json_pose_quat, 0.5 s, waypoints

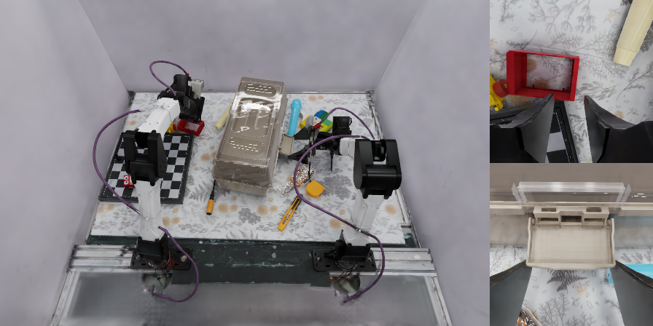R 407 -158 77, 19 96 -20, 98 -20 0, 89. L 538 232 89, 56 -12 -82, -23 -97 -1, 36. Camera -190 -3 947, 52 3 -86, 1 -100 -2
{"right": {"position": [0.407, -0.158, 0.077], "rotation": [0.401, -0.601, -0.489, -0.489], "gripper": 0.089}, "left": {"position": [0.538, 0.232, 0.089], "rotation": [0.030, 0.948, -0.112, 0.296], "gripper": 0.036}}

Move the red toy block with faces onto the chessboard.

{"right": {"position": [0.419, -0.167, 0.084], "rotation": [0.377, -0.614, -0.479, -0.502], "gripper": 0.078}, "left": {"position": [0.536, 0.229, 0.092], "rotation": [0.036, 0.948, -0.124, 0.292]}}
